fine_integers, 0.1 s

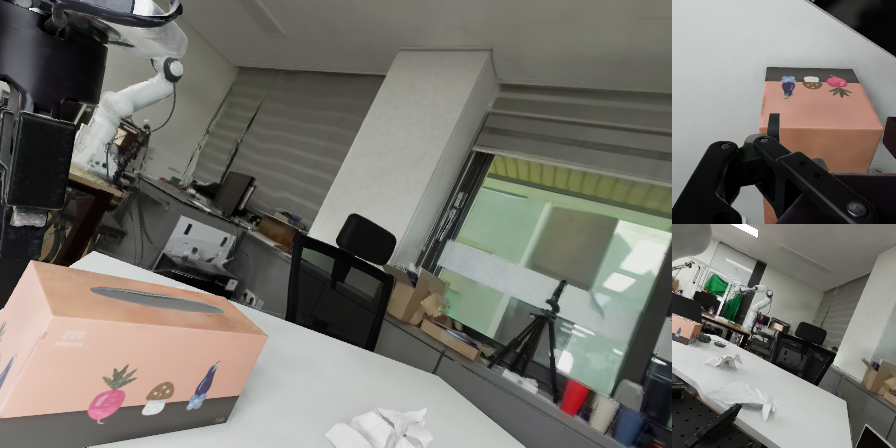R 369 597 159, 14 -22 -96, 84 55 0, 77. Camera 43 465 261, 95 -31 7, -30 -85 44
36929,59655,15891,13797,25529,-1844,7677

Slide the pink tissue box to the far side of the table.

36994,59662,14894,13781,25530,-1852,7674
